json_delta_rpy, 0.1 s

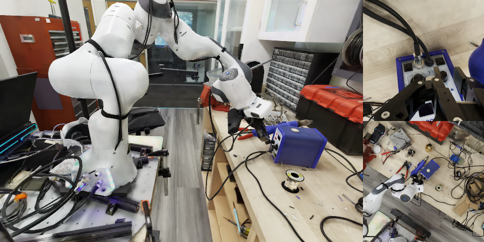R 592 157 76, 61 5 -79, 21 95 22, 26. Camera 209 -479 465, 2 90 -44, 100 -1 3

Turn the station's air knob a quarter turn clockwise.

{"arm": {"position": {"x": 2.2, "y": -0.7, "z": -0.5}, "grip": 0.30}}
